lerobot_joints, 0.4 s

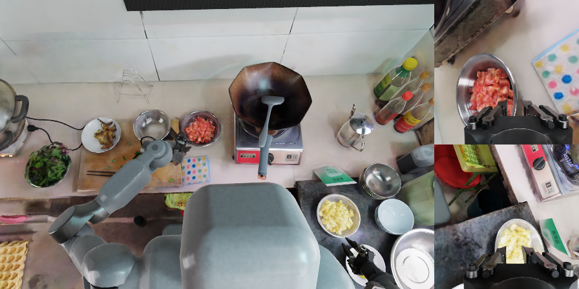R joints 9 -68 -99 119 -16 34 -3, 89 -468 155, 69 13 -71, 70 -35 62, 27. L joints 29 -52 23 -97 38 15 51, 528 80 55, 46 -37 -81, -76 32 -57, 24. Camera 8 1 1255, 40 -3 -92, -4 -100 1
{"right_j1.pos": 9.5, "right_j2.pos": -68.5, "right_j3.pos": -99.5, "right_j4.pos": 119.3, "right_j5.pos": -16.5, "right_j6.pos": 34.0, "right_j7.pos": -2.6, "right_grip.pos": 30, "left_j1.pos": 29.3, "left_j2.pos": -51.5, "left_j3.pos": 22.9, "left_j4.pos": -96.6, "left_j5.pos": 37.6, "left_j6.pos": 14.7, "left_j7.pos": 50.8, "left_grip.pos": 26}

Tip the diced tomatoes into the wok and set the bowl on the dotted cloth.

{"right_j1.pos": 9.5, "right_j2.pos": -68.5, "right_j3.pos": -99.5, "right_j4.pos": 119.3, "right_j5.pos": -16.5, "right_j6.pos": 34.0, "right_j7.pos": -2.6, "right_grip.pos": 31, "left_j1.pos": 28.8, "left_j2.pos": -54.8, "left_j3.pos": 24.1, "left_j4.pos": -91.3, "left_j5.pos": 38.7, "left_j6.pos": 13.3, "left_j7.pos": 48.7, "left_grip.pos": 19}
